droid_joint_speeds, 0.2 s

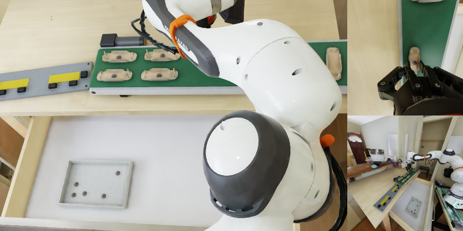R joints -80 62 82 -96 -62 99 -63, 600 -251 64, -2 0 -100, -96 29 2, 32. Camera -48 -193 848, 52 6 -85, -17 -97 -17

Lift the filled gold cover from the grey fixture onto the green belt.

[-0.01, 0.04, -0.01, -0.02, -0.04, 0.03, 0.01, 0.83]
